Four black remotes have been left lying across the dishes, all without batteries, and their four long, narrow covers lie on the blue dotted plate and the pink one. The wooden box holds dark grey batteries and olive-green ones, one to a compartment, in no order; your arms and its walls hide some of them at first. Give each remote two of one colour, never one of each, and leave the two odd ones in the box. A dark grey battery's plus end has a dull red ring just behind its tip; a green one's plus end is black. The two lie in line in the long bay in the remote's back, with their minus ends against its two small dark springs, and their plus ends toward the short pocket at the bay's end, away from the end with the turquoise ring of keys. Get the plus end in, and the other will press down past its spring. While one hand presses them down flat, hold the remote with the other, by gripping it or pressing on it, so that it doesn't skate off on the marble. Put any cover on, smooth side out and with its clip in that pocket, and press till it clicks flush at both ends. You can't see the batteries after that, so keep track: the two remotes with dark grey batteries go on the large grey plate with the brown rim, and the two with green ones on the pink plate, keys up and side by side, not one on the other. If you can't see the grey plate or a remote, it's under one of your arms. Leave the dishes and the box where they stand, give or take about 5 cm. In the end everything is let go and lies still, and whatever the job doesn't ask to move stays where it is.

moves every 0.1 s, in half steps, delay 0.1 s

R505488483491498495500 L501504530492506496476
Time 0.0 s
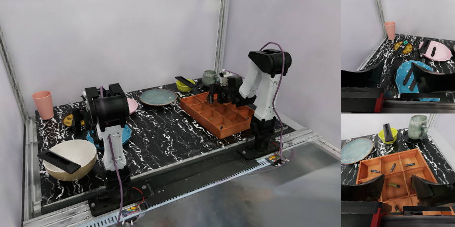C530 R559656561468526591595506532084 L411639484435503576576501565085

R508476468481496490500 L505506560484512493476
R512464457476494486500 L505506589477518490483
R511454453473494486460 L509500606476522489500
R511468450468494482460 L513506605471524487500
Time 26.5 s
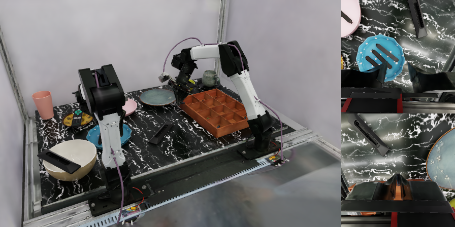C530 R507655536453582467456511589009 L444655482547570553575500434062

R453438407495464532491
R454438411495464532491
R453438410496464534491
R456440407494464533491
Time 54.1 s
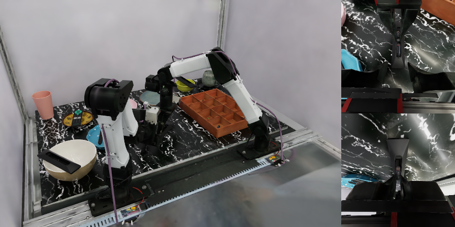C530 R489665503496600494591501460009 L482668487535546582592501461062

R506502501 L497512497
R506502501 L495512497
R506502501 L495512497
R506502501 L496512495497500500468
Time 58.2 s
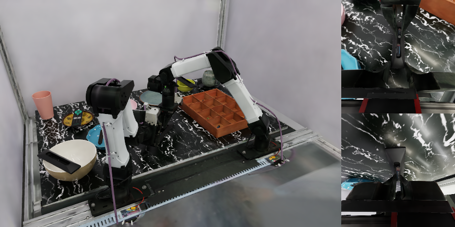C530 R492666506497600493590500457009 L483669487535546582592500460043

R497516503 L499504498
R498516501
R501512502 L499504498
R501510502 L499504498
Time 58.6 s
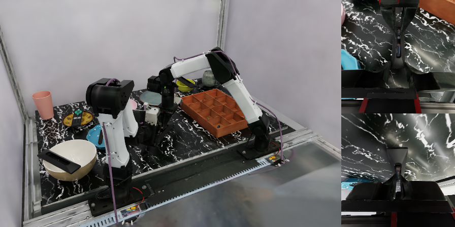C530 R491668506497600493591500459009 L483669487535546582592500460043

R503506503
R503502503
R501498504
R501498504
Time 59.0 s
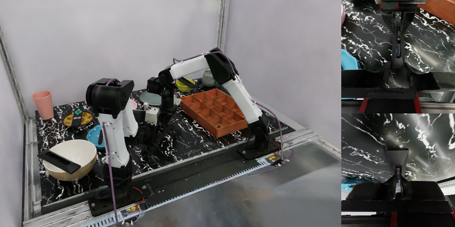C530 R491669506497600492591499459009 L483669487535546582592500460043

R503498503
R503498503
R503498503
R503498503
R503498503
R503498503
hold
R501498502503500500514
R501498502503500500511
R501498502503500500510
R498494494
R499494496
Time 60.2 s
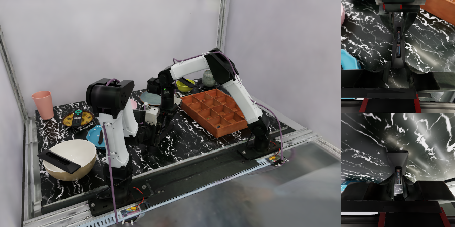C530 R492669507498600495591499459020 L483669487535546582592500460043

R499494496
R499494496
R499494496
R499494496
R499494496
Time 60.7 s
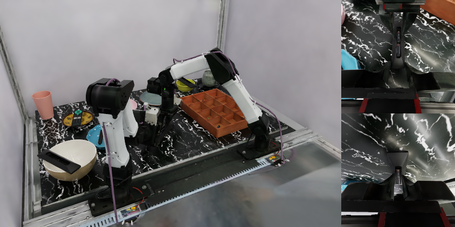C530 R492669507498600495591500459020 L483669487535546582592500460043

R499494496
R499494496
R499496496
R497496497
R497496497
R497494497
R497494497
R497496497
R497496497
R497480497
R499466498
R497466500
R491468505
R487474506
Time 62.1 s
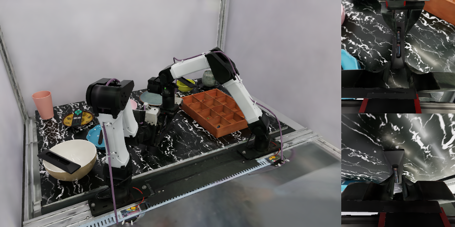C530 R493667506500600493591497459020 L483669487535546582592500460043

R487482506
R487488503513500500486
R484492503522500495486
R485498504532502492490
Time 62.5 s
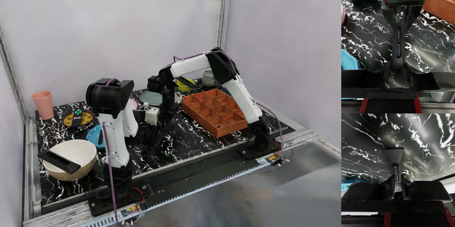C530 R493667506500600495591498459004 L483669487535546582592500460043

R487504500538500487500
R490504503531502490500
R494500512523504494500
R495498519516506497500
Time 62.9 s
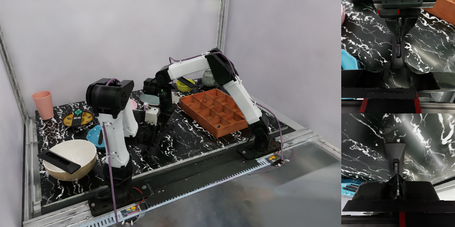C530 R492667504505600506592498460002 L483669487535546582592500460043

R497498518512504498500
R495498517510504500500
R494498515510502500500
R494498512507502499500
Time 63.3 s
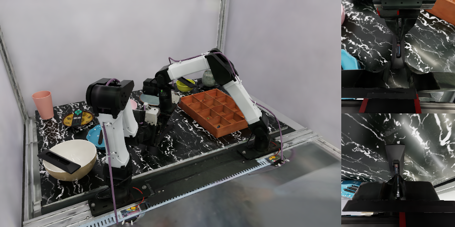C530 R492667505506599509591499459002 L483669487535546582592500460043

R496500508
hold
R502506499
R503508497
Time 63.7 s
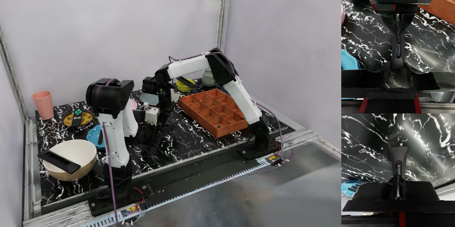C530 R491666507505599512591500458002 L483669487535546582592500460043

R502508496
R500508497
R500506497
R500506497
R500506497
R500506497
R499510496
R499514493
R500520497
R500524500
